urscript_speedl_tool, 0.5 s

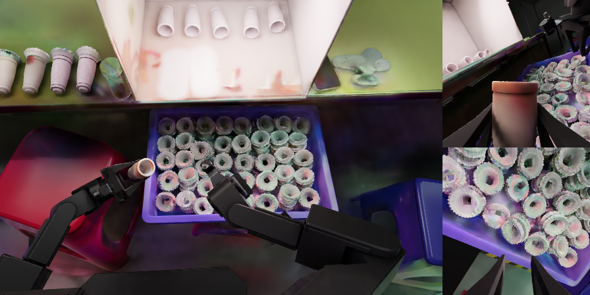R 57 835 248, 17 94 29, 76 -31 57, 30. L -197 810 308, 87 -12 49, 49 43 -76, 47. Camera 750, 3 91 42, 100 -3 0

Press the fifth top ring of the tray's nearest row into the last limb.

speedl(in_tool([-0.023, 0.003, 0.060, -0.15, -0.13, -0.01]), a=5) # right
rq_move(178) # right
speedl(in_tool([0.003, 0.000, 0.000, 0.00, 0.01, 0.01]), a=5) # left
rq_move(248) # left
